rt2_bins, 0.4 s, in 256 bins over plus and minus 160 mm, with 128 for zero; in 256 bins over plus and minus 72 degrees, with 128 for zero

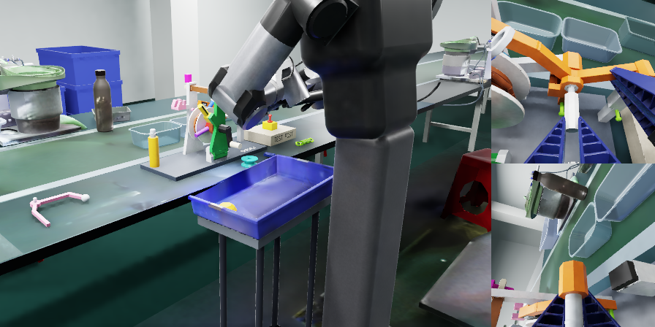R 494 -88 150, 85 48 -21, 1 -41 -91, 14. L 440 -37 130, 88 -10 -46, 3 -96 26, 14. Camera -569 1004 473, 64 -69 -33, -73 -68 1

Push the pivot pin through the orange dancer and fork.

0 128 128 128 128 128 128 255 132 128 128 128 128 128 255
